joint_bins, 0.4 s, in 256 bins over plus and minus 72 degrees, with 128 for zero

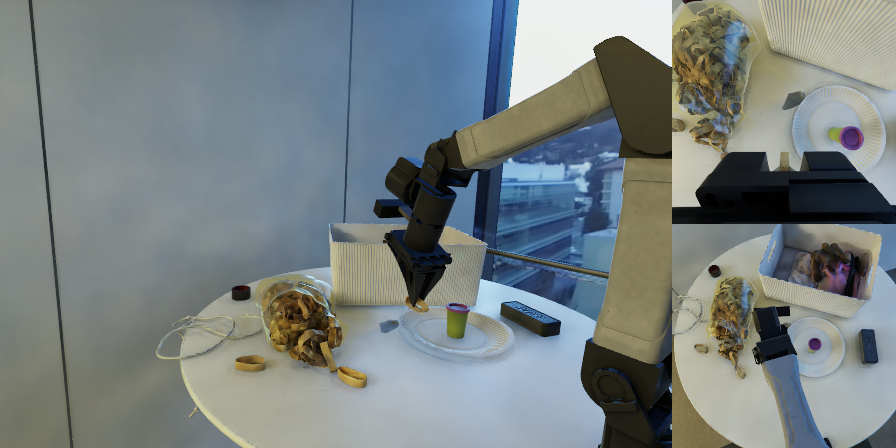R joints -6 89 67 -44 6 11, 319 -42 110, 39 -14 -91, -32 -95 1, 9. Camera -42 478 336, 74 -66 -16, -66 -75 3

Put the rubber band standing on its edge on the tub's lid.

97 139 139 127 116 101 0
